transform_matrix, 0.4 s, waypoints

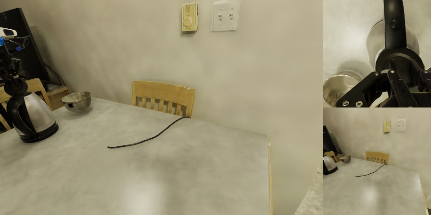R 523 413 279, 0 0 -100, -72 69 0, 25. Camera 286 -467 444, 75 47 -46, 50 -86 -7
matrix: -0.690 -0.724 0.001 0.523 -0.724 0.690 0.002 0.413 -0.002 0.000 -1.000 0.279; gripper: 0.025

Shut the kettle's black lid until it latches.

matrix: -0.621 -0.783 0.000 0.538 -0.783 0.621 0.002 0.431 -0.001 0.001 -1.000 0.257; gripper: 0.000
